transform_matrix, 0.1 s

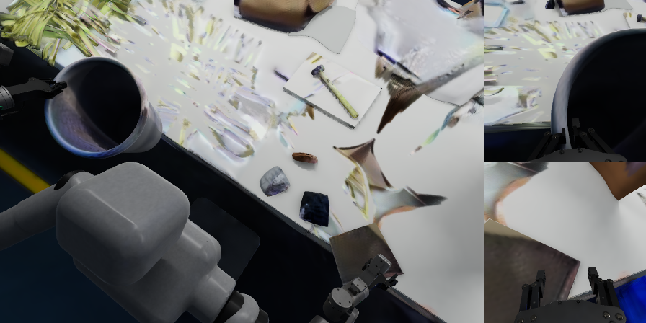R 334 -590 79, 75 -49 -45, -26 -83 49, 57. L 189 557 346, 83 -6 -55, -1 -100 9, 8. Camera 124 -150 1014, 25 17 -95, 57 -82 0
right matrix: 0.613 -0.261 0.746 0.334 0.246 -0.834 -0.494 -0.590 0.751 0.486 -0.447 0.079; gripper: 0.057
left matrix: 0.552 -0.012 0.834 0.189 0.069 -0.996 -0.060 0.557 0.831 0.091 -0.549 0.346; gripper: 0.008

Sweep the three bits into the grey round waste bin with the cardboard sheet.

right matrix: 0.567 -0.175 0.805 0.302 0.421 -0.778 -0.466 -0.576 0.708 0.603 -0.368 0.080; gripper: 0.052
left matrix: 0.565 -0.003 0.825 0.139 0.075 -0.996 -0.054 0.545 0.822 0.092 -0.562 0.334; gripper: 0.000
